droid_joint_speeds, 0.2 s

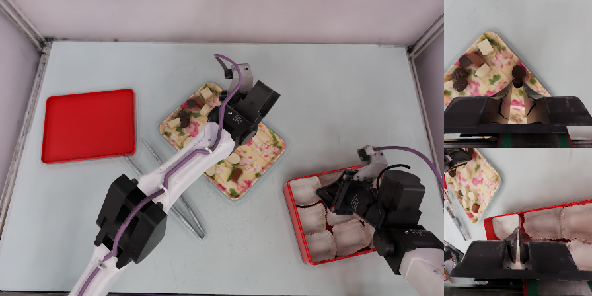R joints -2 78 29 1 -23 13, 301 -242 46, 63 37 -68, 5 -90 -44, 2. L joints -39 149 130 -39 -30 -37, 505 -28 33, 69 8 -72, 12 -99 0, 22. Camera 161 0 750, 33 1 -94, 2 -100 0

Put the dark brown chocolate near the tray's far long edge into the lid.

[-0.09, -0.40, 0.33, -0.75, -0.05, -0.08, 0.99, 0.01, -0.13, 0.42, -0.54, 0.00, 0.01, 0.79]
